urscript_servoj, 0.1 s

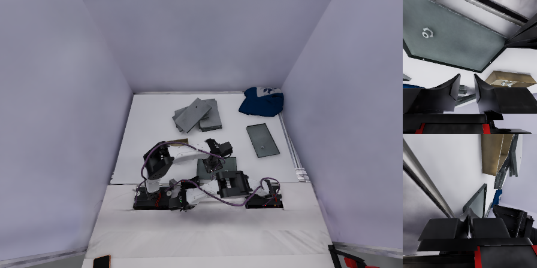R joints 97 133 88 -55 57 19, 85 65 22, 83 2 -55, 55 -11 83, 0. L joints -68 107 80 -60 0 94, 169 -12 75, 1 -4 -100, -31 95 -4, 37. Camera -167 40 969, 50 -1 -87, -1 -100 0
servoj([1.7003, 2.3196, 1.5414, -0.9635, 0.9915, 0.3283]) # right
rq_move(255) # right
servoj([-1.1835, 1.8704, 1.3891, -1.0485, -0.0033, 1.6431]) # left
rq_move(150) # left

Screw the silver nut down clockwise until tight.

servoj([1.7027, 2.2650, 1.5636, -1.0334, 0.9783, 0.3250]) # right
servoj([-1.1512, 1.9163, 1.5062, -1.1186, -0.0204, 1.0110]) # left
rq_move(147) # left
